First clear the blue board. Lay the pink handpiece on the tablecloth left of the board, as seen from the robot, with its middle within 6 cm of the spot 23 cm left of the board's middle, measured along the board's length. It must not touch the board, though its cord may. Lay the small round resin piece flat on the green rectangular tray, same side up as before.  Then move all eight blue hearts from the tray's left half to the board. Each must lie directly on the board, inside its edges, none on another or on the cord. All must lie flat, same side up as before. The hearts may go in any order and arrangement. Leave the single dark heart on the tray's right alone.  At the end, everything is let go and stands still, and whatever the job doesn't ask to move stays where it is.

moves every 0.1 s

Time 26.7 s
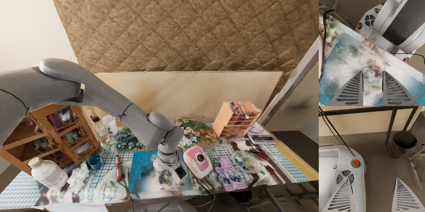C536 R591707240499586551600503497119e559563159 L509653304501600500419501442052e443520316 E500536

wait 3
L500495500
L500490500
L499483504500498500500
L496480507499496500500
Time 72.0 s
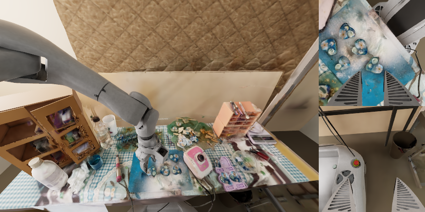C536 R591707240499586551600503497119e558563159 L488646317500600501442501418058e430502310 E500536

L463498535502483503500
L455499543501480504500
L451499548501477504500
L451499549502477504500
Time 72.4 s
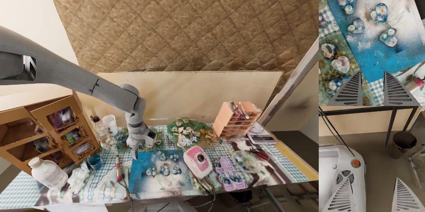C536 R591707240499586551600503497119e558563159 L471646335495600503467501406058e424502308 E500536

L449500549501477505500
L449500548500477505500
L450501547500477504500
L451502545500477504500
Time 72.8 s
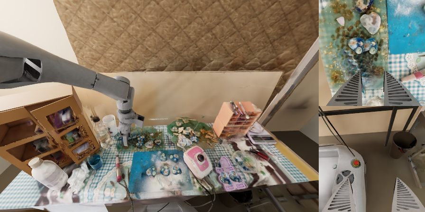C536 R591707240499586551600503497119e558563159 L450645356487599502498501400058e423505308 E500536

L459505538499480504500
L467508531499484503500
L481508520499489501500
L489507512499493500500
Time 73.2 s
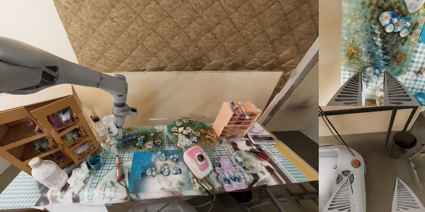C536 R591707240499586551600503497119e558563159 L438647369483599498519501402058e428510311 E500536

L498505504499497500500
L502503500
L504501498
L503501498
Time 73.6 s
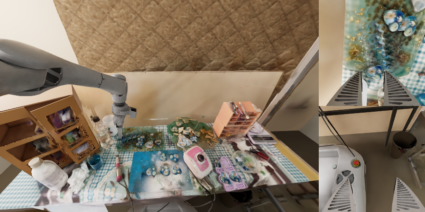C536 R591707240499586551600503497119e558563159 L437647370483598498520501402058e429511312 E500536

L503501498
L503501498
L502501498
L501501498
hold
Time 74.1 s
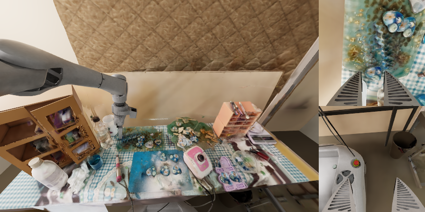C536 R591707240499586551600503497119e558563159 L438647369483599497520501402058e429511312 E500536

hold
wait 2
L500502500500501499500
L501504500500502498500
L501506501
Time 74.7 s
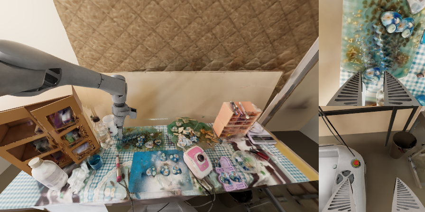C536 R591707240499586551600503497119e558563159 L438648368485599497520500402058e428511312 E500536

L500508502
L499508503
L499507504
L500506504
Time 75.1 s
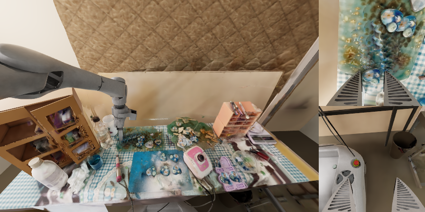C536 R591707240499586551600503497119e558563159 L438651368485599496520499402058e428513312 E500536

L500505504
L500503504
L500501504
L500500504501502500495
